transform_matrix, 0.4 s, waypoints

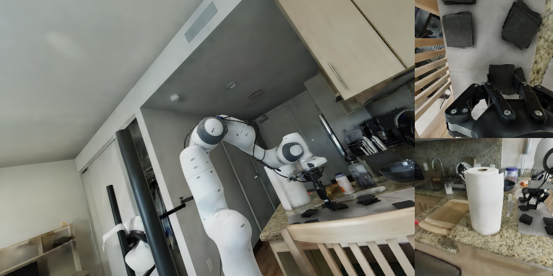R 501 10 45, 0 -1 -100, 81 58 -1, 43. Camera -203 -599 346, 41 89 22, 87 -31 -38
matrix: -0.583 0.812 -0.003 0.501 0.812 0.583 -0.011 0.010 -0.007 -0.008 -1.000 0.045; gripper: 0.043

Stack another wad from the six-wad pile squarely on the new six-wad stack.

matrix: -0.623 0.782 -0.005 0.423 0.782 0.623 0.000 0.024 0.003 -0.004 -1.000 0.050; gripper: 0.033
